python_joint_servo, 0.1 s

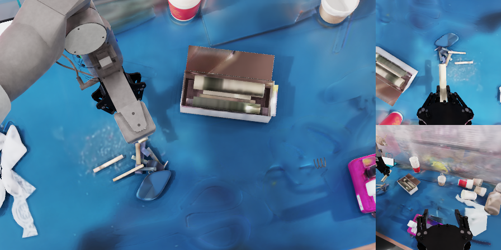R joints -53 30 79 -127 33 42 66, 265 -438 262, 76 32 -57, 38 -93 -1, 70. L joints -99 17 127 -67 -22 -36 -66, 431 97 74, -25 -8 -97, -29 96 -1, 16. Camera 164 36 973, 23 -4 -97, -18 -98 0
right.servo_j([-0.933, 0.531, 1.387, -2.220, 0.584, 0.734, 1.159])
right.gripper.move(0.070)
left.servo_j([-1.728, 0.302, 2.218, -1.163, -0.391, -0.636, -1.151])
left.gripper.move(0.016)

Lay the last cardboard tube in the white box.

left.servo_j([-1.692, 0.265, 2.155, -1.156, -0.398, -0.462, -1.140])
left.gripper.move(0.011)
